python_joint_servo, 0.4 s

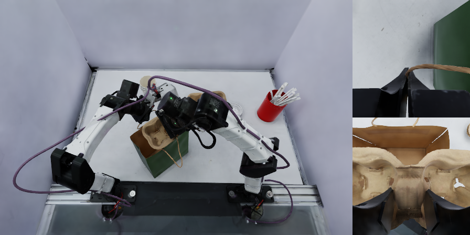R joints 71 108 144 -92 20 27, 166 33 343, 50 38 -78, 62 -79 1, 42. L joints -21 80 72 -49 20 26, 294 152 186, 36 -49 -80, -80 -60 1, 3. Camera -177 19 965, 52 1 -86, 0 -100 -1
right.servo_j([1.232, 1.890, 2.507, -1.604, 0.349, 0.463])
right.gripper.move(0.042)
left.servo_j([-0.361, 1.402, 1.255, -0.859, 0.349, 0.456])
left.gripper.move(0.003)

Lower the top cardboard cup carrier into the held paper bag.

right.servo_j([1.232, 1.892, 2.507, -1.604, 0.349, 0.463])
right.gripper.move(0.031)
left.servo_j([-0.396, 1.441, 1.288, -0.832, 0.310, 0.392])
left.gripper.move(0.000)
